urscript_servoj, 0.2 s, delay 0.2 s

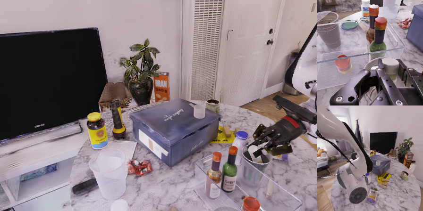R joints 7 20 -31 -150 94 110 13, 421 15 140, 44 75 -49, 86 -51 -1, 30. Camera 267 592 577, 65 -61 -45, -70 -71 -3
servoj([0.1272, 0.3526, -0.5443, -2.6164, 1.6339, 1.9148, 0.2354])
rq_move(169)

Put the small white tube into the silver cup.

servoj([0.1075, 0.4117, -0.5323, -2.5949, 1.6655, 1.8734, 0.1964])
rq_move(254)
